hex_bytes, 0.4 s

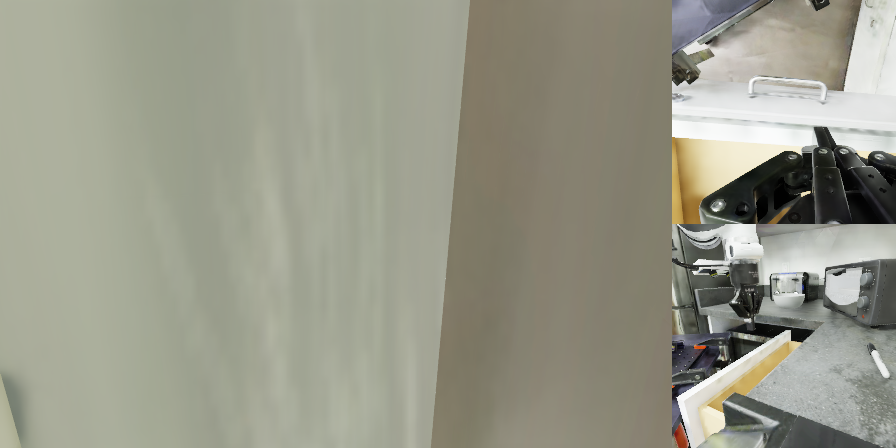R 75 524 684, -1 100 3, -97 0 -23, 0. Camera 546, 0 47 88, 100 0 0

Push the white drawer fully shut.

89C785AAF81A81484FFFF
